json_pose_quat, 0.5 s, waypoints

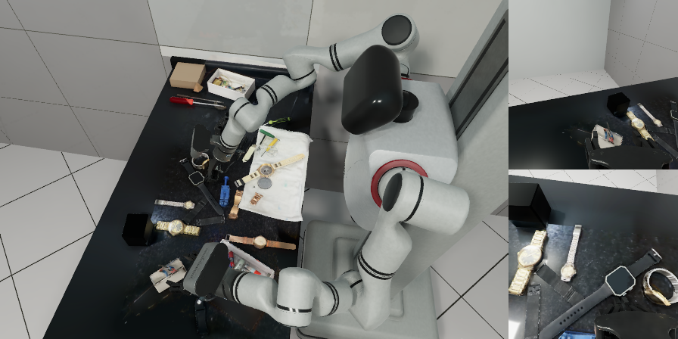R 470 -43 11, 38 8 -92, 21 -98 0, 5. L 422 323 186, 76 -23 -60, -28 -96 1, 63. Camera 211 563 966, 10 -57 -82, -98 -17 0
{"right": {"position": [0.470, -0.043, 0.011], "rotation": [0.021, -0.974, -0.105, -0.198], "gripper": 0.005}, "left": {"position": [0.422, 0.323, 0.186], "rotation": [0.070, 0.886, -0.126, 0.440], "gripper": 0.063}}

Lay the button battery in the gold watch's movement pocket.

{"right": {"position": [0.454, -0.048, 0.051], "rotation": [0.021, -0.975, -0.104, -0.196], "gripper": 0.003}}
